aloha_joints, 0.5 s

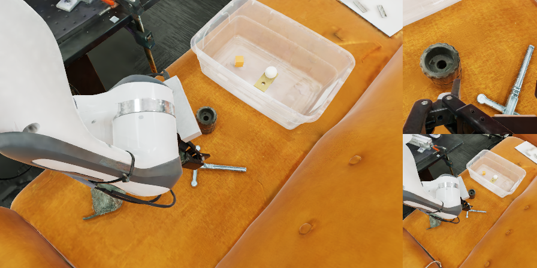R joints -37 81 29 -108 104 168 -18, 429 86 91, 28 58 -77, 88 -48 -4, 87. Camera 626 -137 729, -29 33 -90, 75 66 0
[-0.653, 1.406, 0.507, -1.883, 1.818, 2.935, -0.316, 1.00]

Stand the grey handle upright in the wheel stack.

[-0.616, 1.400, 0.447, -1.834, 2.328, 2.865, -0.551, 1.00]
